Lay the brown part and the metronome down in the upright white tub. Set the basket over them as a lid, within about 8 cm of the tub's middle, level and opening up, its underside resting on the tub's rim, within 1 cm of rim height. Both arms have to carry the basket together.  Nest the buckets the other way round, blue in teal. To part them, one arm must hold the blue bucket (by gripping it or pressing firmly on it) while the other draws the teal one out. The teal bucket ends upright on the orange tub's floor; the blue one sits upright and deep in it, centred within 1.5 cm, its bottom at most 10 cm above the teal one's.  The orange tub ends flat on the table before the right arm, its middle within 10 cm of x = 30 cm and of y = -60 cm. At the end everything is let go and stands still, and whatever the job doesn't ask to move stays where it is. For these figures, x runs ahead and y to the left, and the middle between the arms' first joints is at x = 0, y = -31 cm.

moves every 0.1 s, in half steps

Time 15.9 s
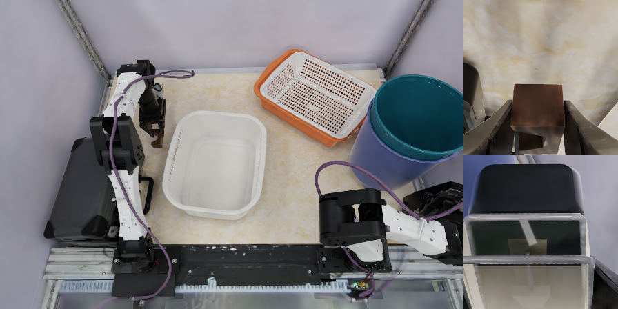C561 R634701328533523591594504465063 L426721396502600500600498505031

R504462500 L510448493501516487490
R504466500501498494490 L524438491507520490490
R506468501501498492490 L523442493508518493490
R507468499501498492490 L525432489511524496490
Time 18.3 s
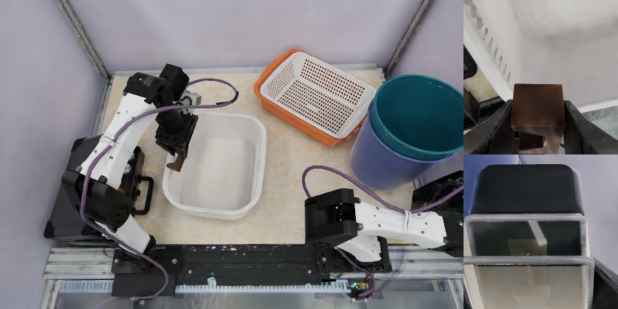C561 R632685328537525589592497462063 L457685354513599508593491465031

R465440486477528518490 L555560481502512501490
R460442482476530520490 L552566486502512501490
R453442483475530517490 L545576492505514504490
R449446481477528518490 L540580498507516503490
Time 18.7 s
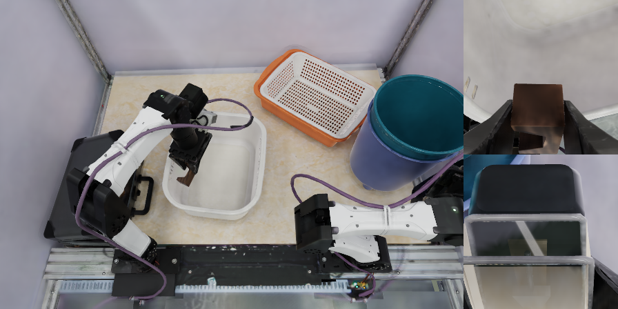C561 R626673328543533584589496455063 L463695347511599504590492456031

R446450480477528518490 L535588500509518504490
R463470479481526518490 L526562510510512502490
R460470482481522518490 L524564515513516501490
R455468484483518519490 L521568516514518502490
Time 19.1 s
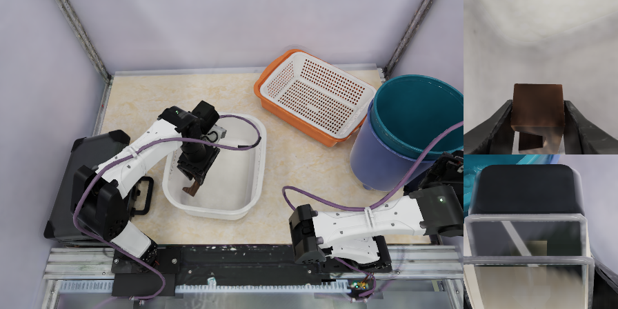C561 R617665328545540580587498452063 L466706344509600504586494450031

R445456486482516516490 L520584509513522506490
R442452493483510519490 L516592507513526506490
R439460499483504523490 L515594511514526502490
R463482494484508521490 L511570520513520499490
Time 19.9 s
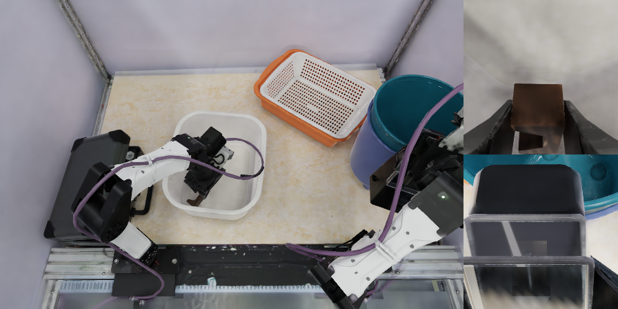C561 R595654334520553582594513468063 L467726342508599508579499439031

R465480515481502522490 L511548520504504502490
R467482516481504522490 L509534519
R466482522480504520490 L508522517
R468478527480508520490 L505520513
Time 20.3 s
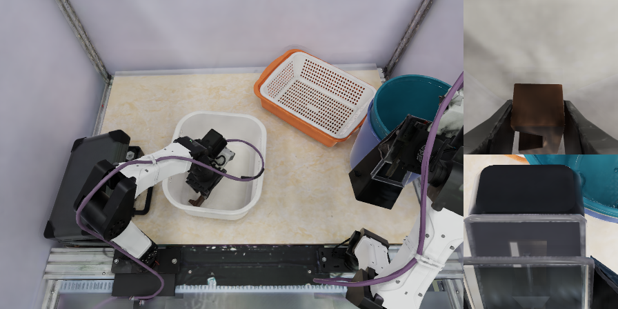C561 R584651339501561579595524480063 L467729343509599509579499438031

R466476535482508516490 L502520510500504504522
R461476542482508516490 L502520510500504504522
R481484533486514507490 L501518507500504504521
R478484534487516505490 L501512507
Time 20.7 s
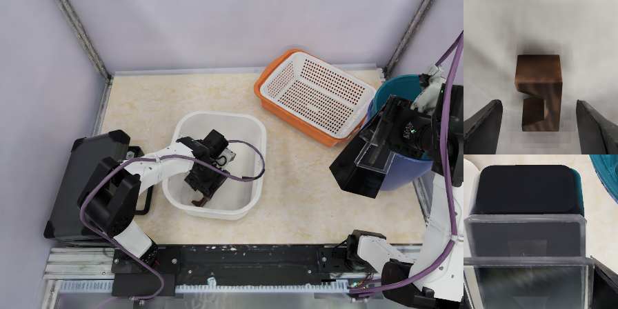C561 R574649346487568572593533486063 L468731344507599509578500438052

R473484536489516504490 L500504504
R465478535492514503490
R459480543492514503490 L500488500
R458486545490516502490 L499478497
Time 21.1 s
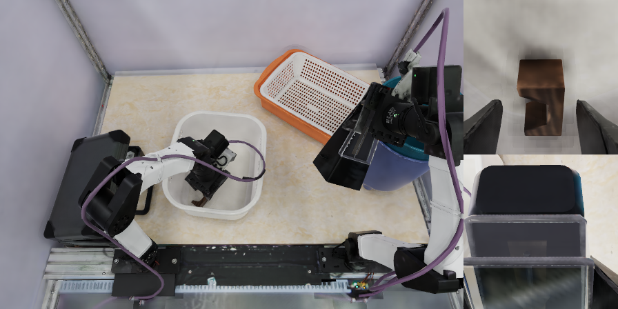C561 R565647350480571567592537488063 L468731344507599510578501437052

R455488546493516501490 L499470497
R452490544494516499490 L499450497
R450490543496518498490 L502432501
R452490542496518498490 L504424502
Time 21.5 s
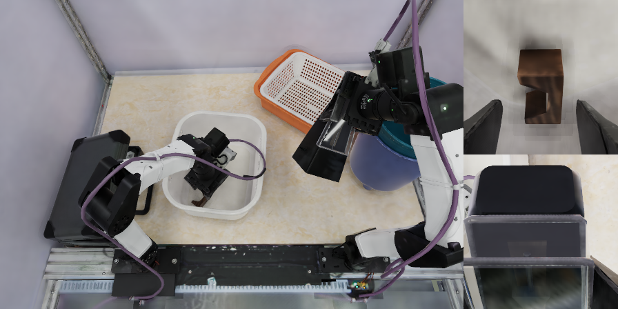C561 R551647356474575560591541489063 L468728344506599508577501437052

R448494542499518497490 L505412504506502492500
R446498541497518497490 L505406504507506490500
R452498538500518496490 L505408504508508488500
R451500535500518496490 L504398502510510483500
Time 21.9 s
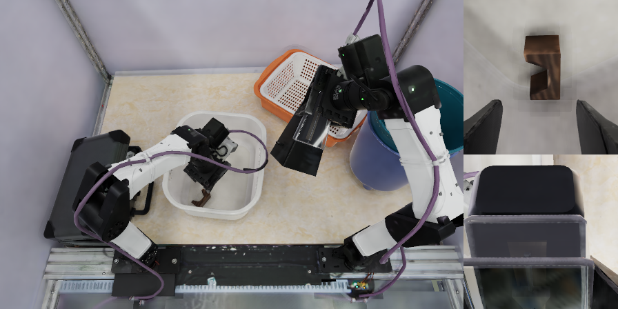C561 R538648360471578555590542488063 L469717346509599513576501434052

R452502533501520494490 L502394496510512478500
R453502531503518493490 L499390493511512476500
R450508528503518493490 L497384492513512475500
R451514526501518492490 L493384492514512473500
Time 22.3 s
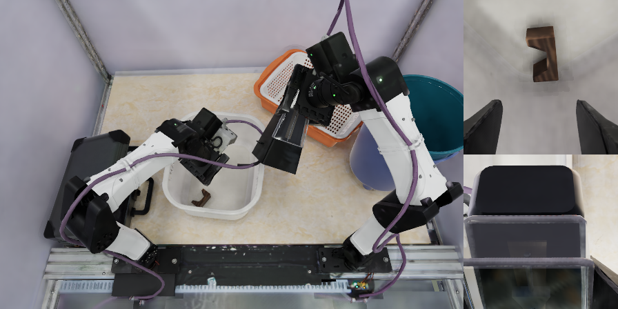C561 R527651362471581551590542486063 L470704347519596519571499430052

R454514525504518491490 L490388489512512474500
R452516524504518491490 L489388486514514473500
R453522521505518489490 L490386482515514472500
R459520519505518489490 L489394480514514473500
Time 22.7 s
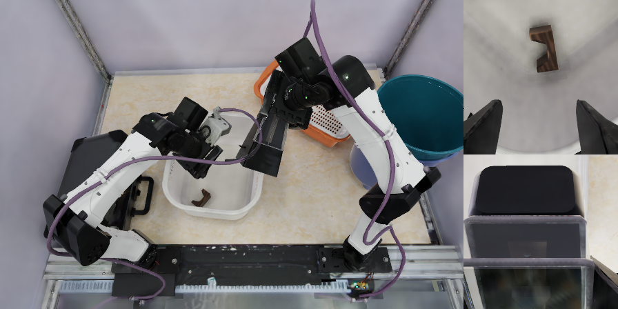C561 R516657363472584547591539484063 L469689347531592525567498425052

R458526514506518487490 L490392478515514472508
R457530513506516487490 L490390478517514472508
R466528511507516485490 L491404476514514473506
R465536510507514484490 L492402474517514472510
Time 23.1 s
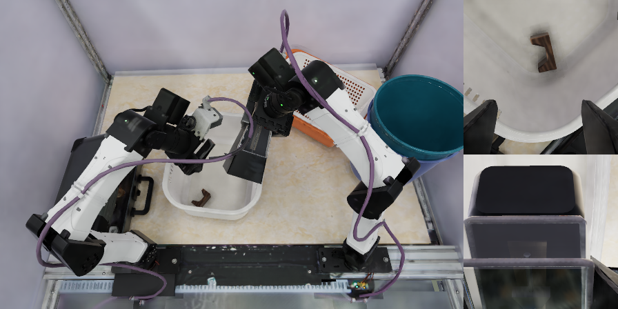C561 R508663361475587542592535482063 L467678346541586530563498422059

R462542511506514481490 L491400472517514472510
R474530514509514484490 L494416475515512476507
R470538517510510483490 L494412473515514476509
R469542519511510481490 L495414472516514474508
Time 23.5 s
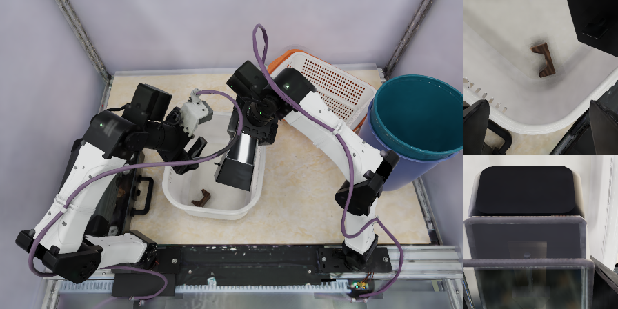C561 R500672359480591537594529481063 L466666344551579534558498418073

R479530521515510482490 L495428476512512479506
R473540525515506482490 L496426474514510478507
R468544532516502483490 L498428471514512478507
R481526533518504484490 L498440475513510482506
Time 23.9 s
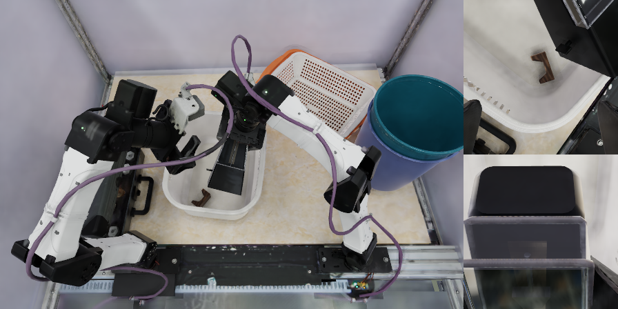C561 R494679359483592535595525482063 L465659343556574536555499417082

R479540537519500482490 L497442477513508482505
R476546538518496480490 L499446478510508483500
R474552543521492479490 L500456480508506486500
R475562546521488477490 L501462483506506487500
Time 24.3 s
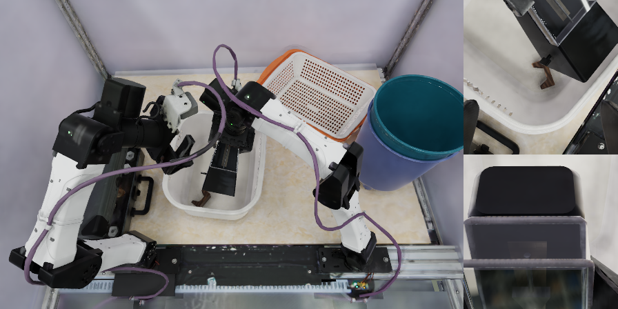C561 R488687362485593534596521484063 L465653341561570538553500415086

R480566548523482473490 L503474484505504489500
R489560548523482473490 L502476486504504491500
R504542539522486475490 L501476487504502491500
R513542534520486474490 L501476487504502491500
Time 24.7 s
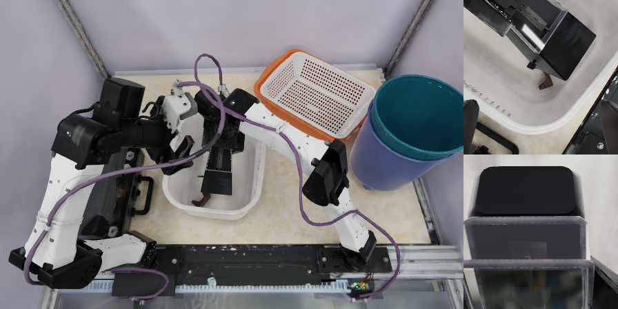C561 R482699366486593535598517494063 L465652341562569538552500415086

R520538529519486471490 L500478489504502491500
R522536530519486471490 L500484491503502493500
R523532528519490473490 L500492496
R526530525519492473490
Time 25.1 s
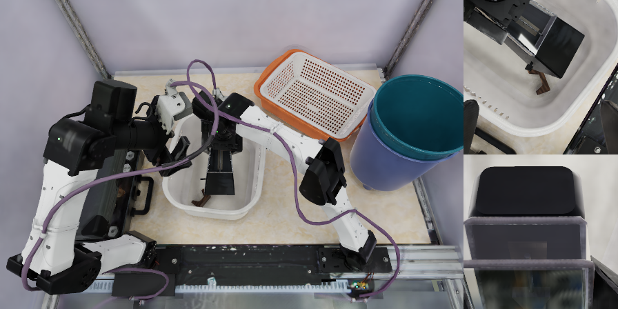C561 R482703368487593535599513502063 L465650339565565539552500414086

R531524523517494472490 L501502503
R531520523518494475490 L500504504
R531522523516494474490 L500504504
R533522524517494472490 L500504504
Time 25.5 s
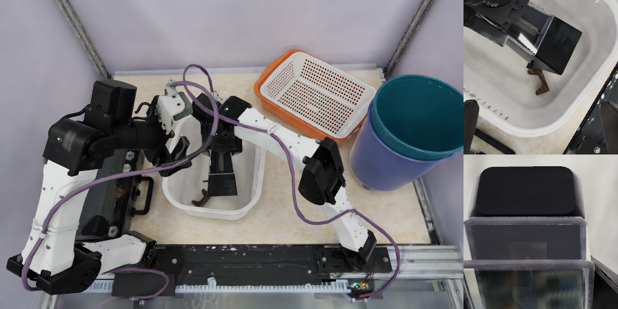C561 R482707368488593535599510507063 L465650339565565538551500414086

R533520524517496472490 L500504504
R534514522518498475490 L500504504
R535510520517500477490
R535504520516502479490
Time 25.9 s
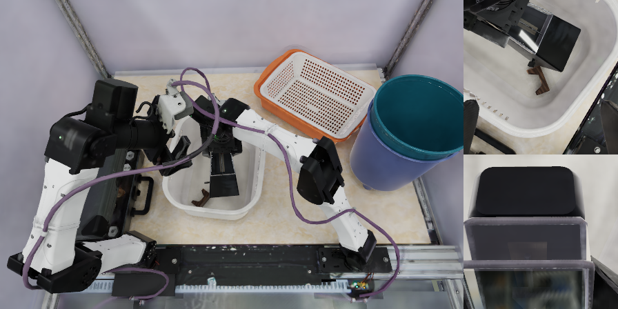C561 R482710368489593535599508510063 L465650339565566538551499414086

R533498519516502479490
R533496519517504481490
R533496519515504481490
R531496518515504481490
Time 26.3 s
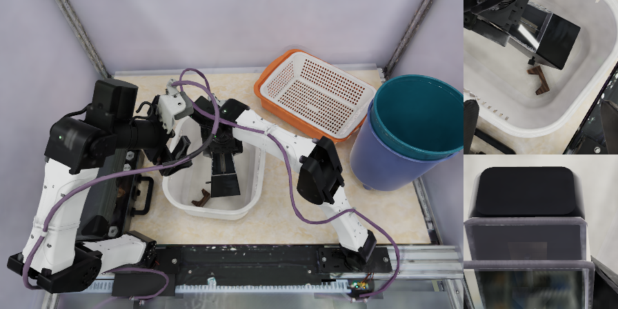C561 R482710369491593536599506510063 L465650339565566538551499414086

R528494515515504482490
R526494512511504485490
R520494509509502489490
R514494504506502492490
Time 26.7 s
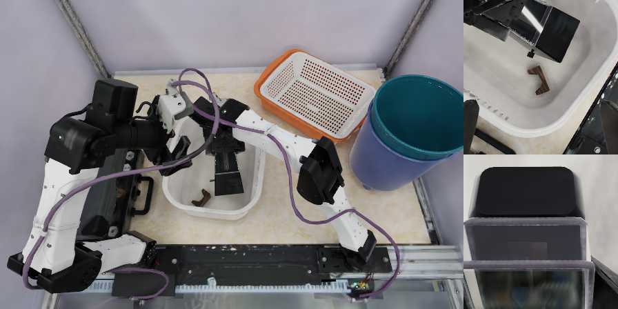C561 R485710371496592540600500509063 L465650339565566538551499414086

R507496503504500495490
R502496501
R500496500
R497496501
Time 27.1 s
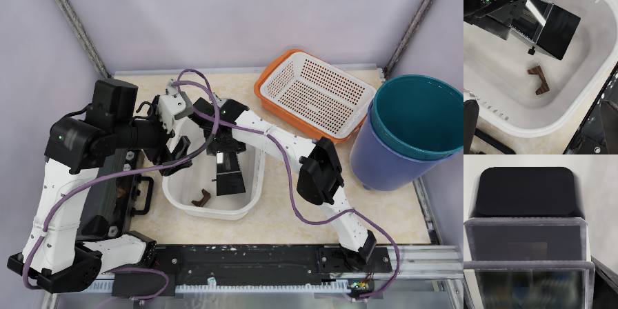C561 R486710371498591541600498509063 L465650339565566538551499414086

R497496501
R497496501
R497496501
R497496501
R497496501
R497496501
R497496501
R498502495
R498506486
R497514477500500504490
R498518471
R500512467500502509490
R496502470503502512490
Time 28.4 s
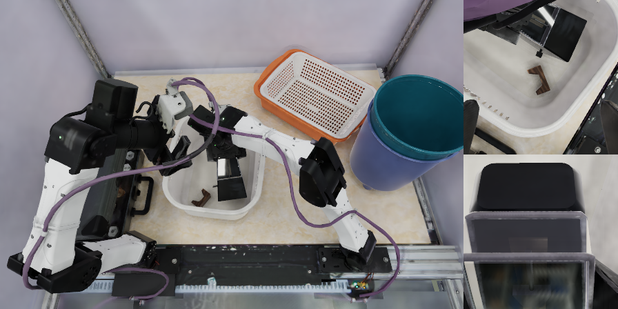C561 R487713367499591541599497511063 L465650339565566538551499414086

R495506482502504510490
R493510497503502508490
R491516511503504508490
R494522519504504506490
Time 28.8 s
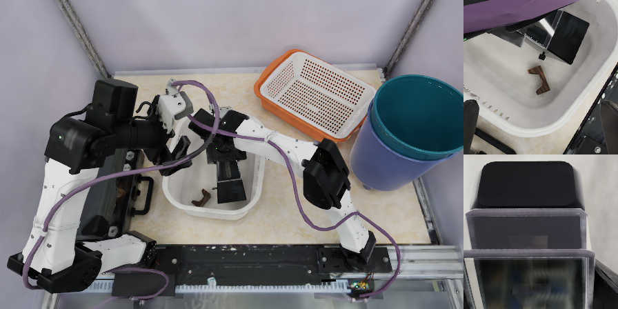C561 R486714366497591542599499511063 L465650339565566538551499414086

R496528524506504507490
R495534531506504505490
R496540533506504505490
R497542531507504503490
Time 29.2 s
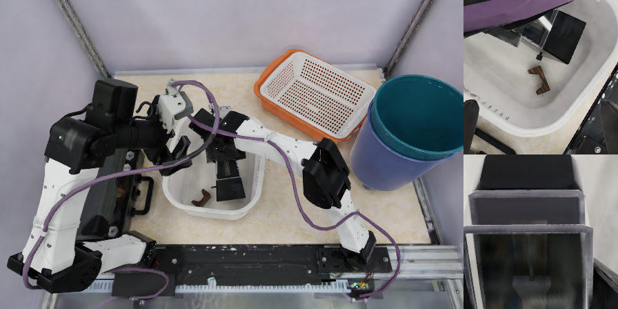C561 R485715368495590543599500512063 L465650339565566538551499414086

R498548534507504503490
R499552532505506502490
R500554533505506502490
R499556530506506501490
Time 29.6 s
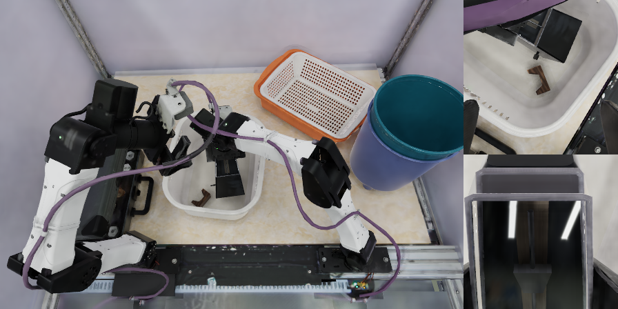C561 R485717370493589546599501513063 L465650339565566538551499414086

R499560530504506500490
R500562529504506500490
R501566527502506501490
R501568527500506500490
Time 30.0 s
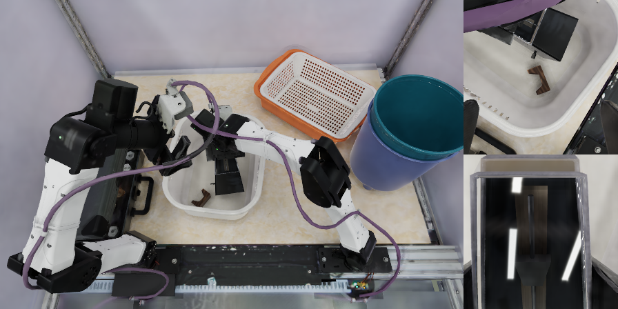C561 R484718372492587548599502513063 L465650339565566538551499414086

R504564521498506499490
R503564519499506497490
R504564515498506499490
R504566515496506498490
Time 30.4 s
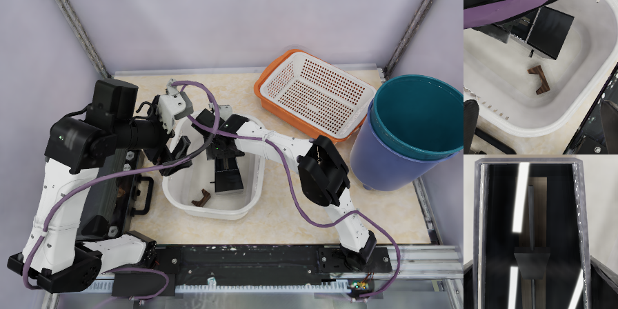C561 R484720374492587549599502513063 L465650339565566538551499414086

R506568516496506498490
R506564511496506498490
R505560509495506498490
R506556505495504496490
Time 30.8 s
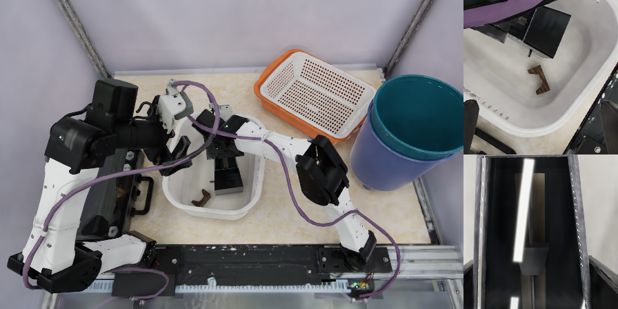C561 R483722376492586550599503512063 L465650339565566538551499414086

R509554504495504496490
R509554504495504496490
R511554505495506496490
R508550501495504496490
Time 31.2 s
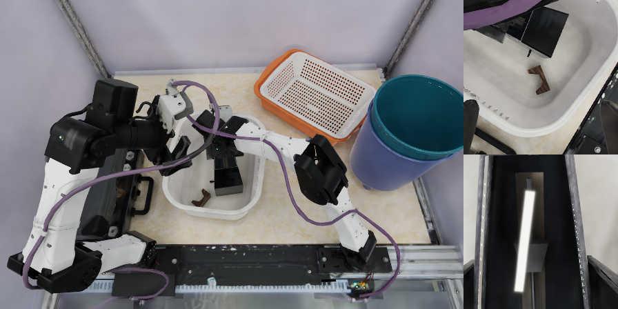C561 R483725377492586550599503511063 L465650339565566538551499414086

R511540496494504495490
R510524492494502495490
R505502494
R501488494
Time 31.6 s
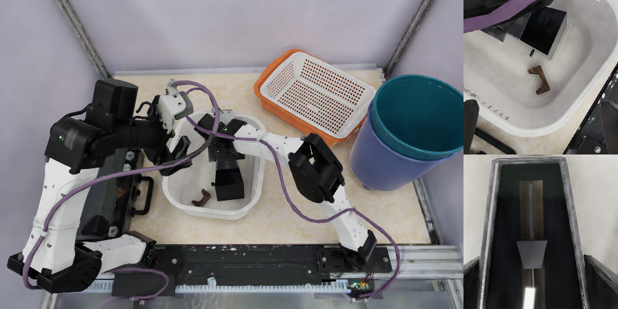C561 R485730377495587548600501509063 L465650340565566538551499414086

R501488494
R502488495
R502488495
R501488494
R501488494
R500488496
R499488497
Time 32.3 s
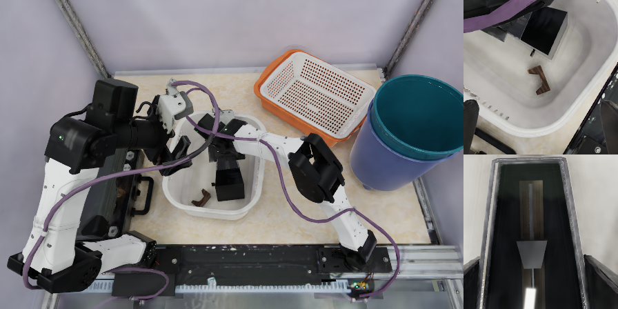C561 R485730377495588548600501509063 L465650340565566538551499414086

R496488498
R496488500
R495488502
R493488501
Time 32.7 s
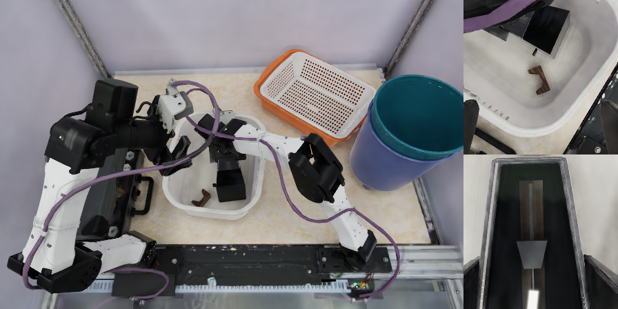C561 R486730376497588547600499509063 L465650340565566538551499414086

R492488503502498505490
R491488505504498506490
R491488505504498506490
R491488505504500506520
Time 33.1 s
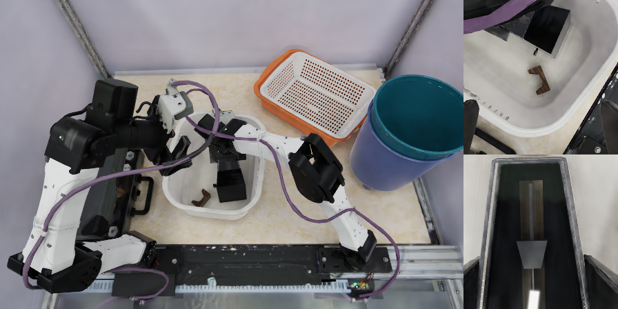C561 R486730376497589546600499510063 L465650340565566538551499414086

R491490505504500506520
R491490505504502506519
R495498506
R498512504
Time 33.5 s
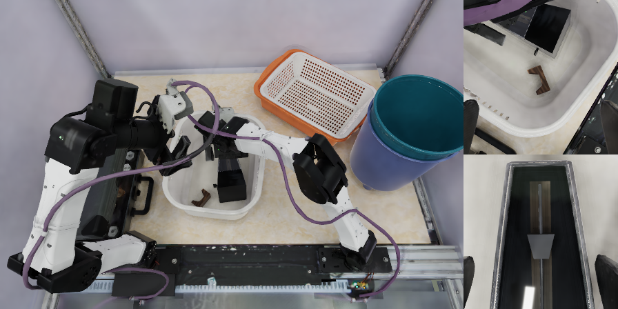C561 R485726376493587548599502510082 L465650340565566538551499414086

R502522501
R503522499
R507508494
R507492490
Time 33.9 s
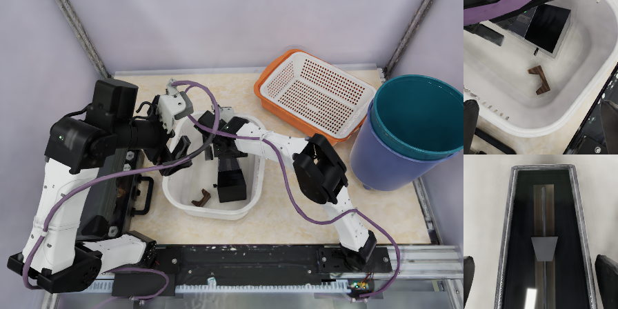C561 R484726377492587549599503510082 L465650340565566538551499414086

R507468484
R510442478498500495500
R503430484497500497500
R500424491
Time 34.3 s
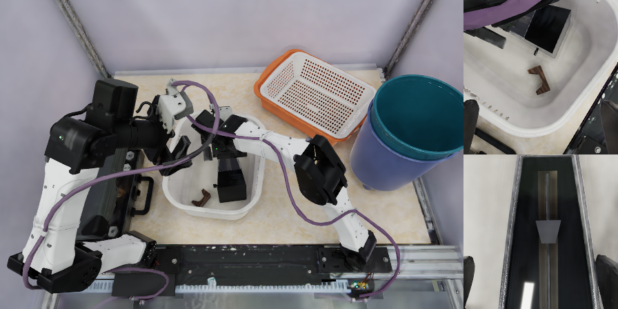C561 R484723375493588548599502511082 L465650340565566538551499414086

R497428507496500498500
R494442517494498495500
R510460522492498490492
R529488524489496482492
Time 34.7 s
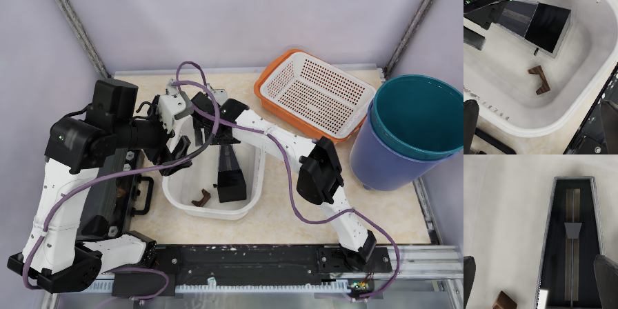C561 R478706379487585552599508512078 L465650340565566538551499414086

R563494522490494469487
R579472529497494468493
R588436544509492471490
R591414552519490473494
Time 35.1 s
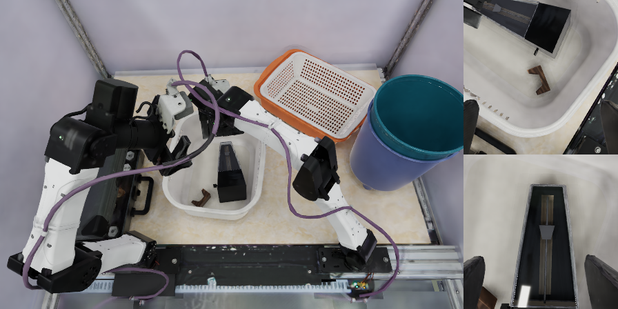C561 R483701382490585551599502515067 L465650340565566538551499414086

R593414566522488475492
R593412577524486480495
R586422587524482485491
R576432594522480490493
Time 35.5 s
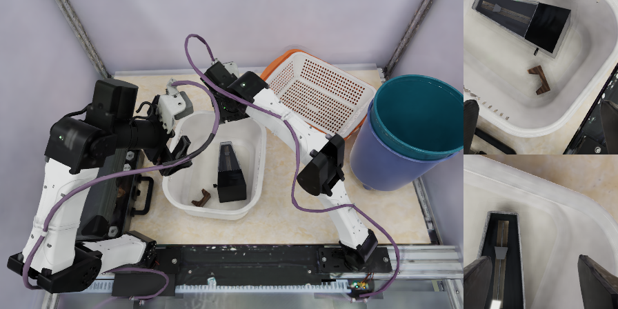C561 R494691393493581558597492522056 L465650340565566538551499414086

R554442579520480494495
R541456580518474499493
R535470582515468500493
R532480580513468501495
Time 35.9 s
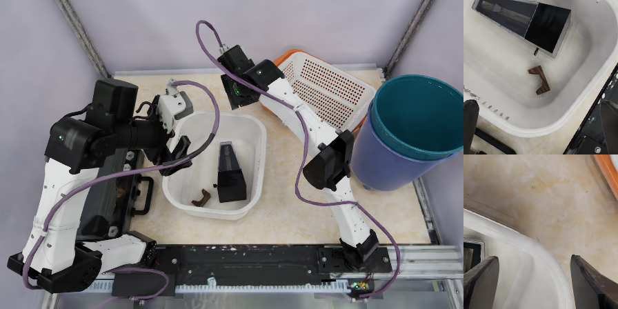C561 R501687405489577562594489531047 L465650340565566538551499414086

R539494579513462501492
R548508579511458500493
R538512561511460500495
R538508557515456505500
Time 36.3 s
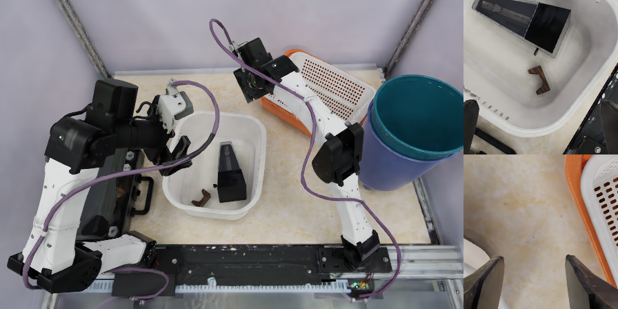C561 R508692413482578560589487544041 L465650340565566538551499414086

R540504553521450507500
R528490539520458509500
R525484538524458511500
R525486538526460512500
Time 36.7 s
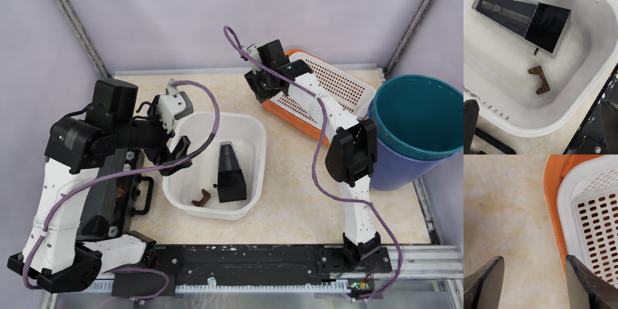C561 R516698418472576558581486558041 L465650340565566538551499414086

R527498528522460510500
R518490523520470509500
R514486522520474509500
R510484516520476509500
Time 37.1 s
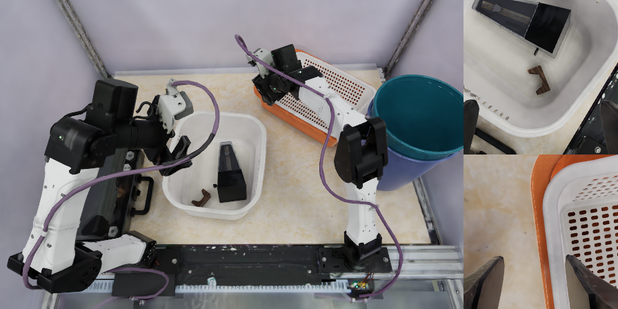C561 R520702420462573557572485567041 L465650340565566538551499414086

R512486512518478508500
R508484510516480507500
R513484515516482507500
R514486513514484508500
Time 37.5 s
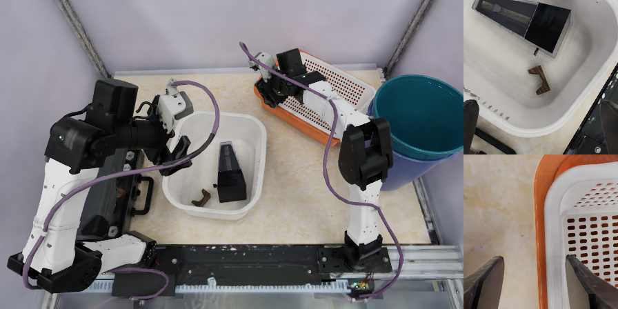C561 R521704420456570556566483573041 L465650340565566538551499414086

R514488508514484508500
R514488508514486508500
R509482509512488508500
R505476509510490507500
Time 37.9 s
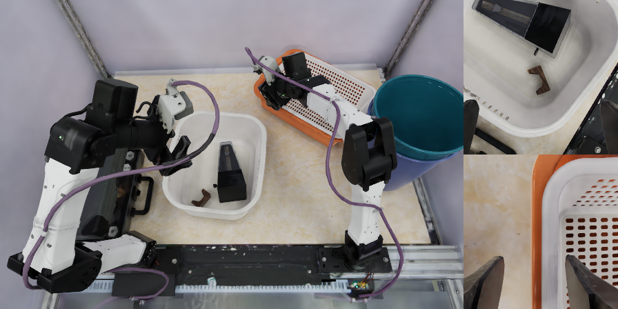C561 R523706420452569555563483576041 L465650340565566538551499414086

R502472510510494507500
R501474507508494506500
R503474508508496506500
R504476506506496505500
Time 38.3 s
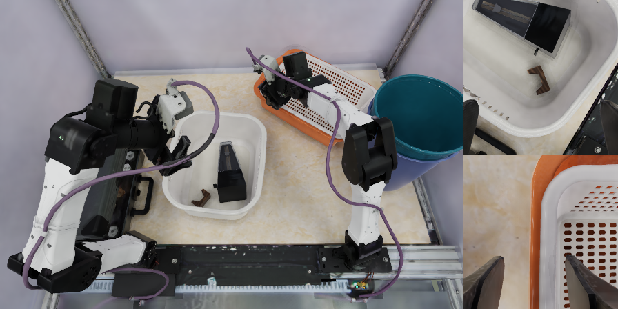C561 R523705420451567555562482577041 L465650340565566538551499414086

R504478506507498503500
R505486504
R502496501
R501504498
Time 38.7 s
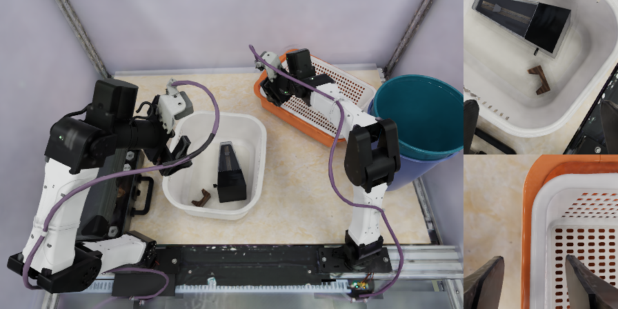C561 R523702421449564557561480577041 L465650340565566538551499414086

R501510498
R500508500
R500506500
R500508500
R500506500
R500506500
R500506500
R500506500
R503520503
R504532506
R505552509
